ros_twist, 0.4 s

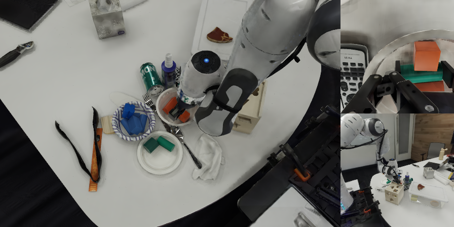R 544 178 28, 17 3 -99, -12 99 1, 60. Camera 219 508 918, 34 -30 -89, -65 -76 0

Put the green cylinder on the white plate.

twist: {linear: {x: 0.000, y: 0.000, z: 0.000}, angular: {x: 0.00, y: 0.00, z: 0.00}}
gripper: {position: 0.021}
